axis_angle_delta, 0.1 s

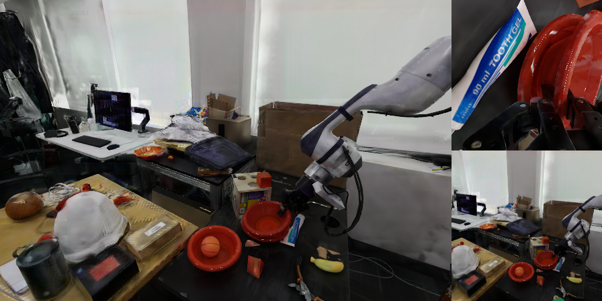R 628 -26 81, 29 54 -79, 39 69 61, 17. Camera 325 528 564, 70 -62 -36, -66 -75 1

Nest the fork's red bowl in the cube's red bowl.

position: 0.4 0.1 -0.7; rotation: -0.07 -0.61 -0.79 0.5; gripper: 1.7
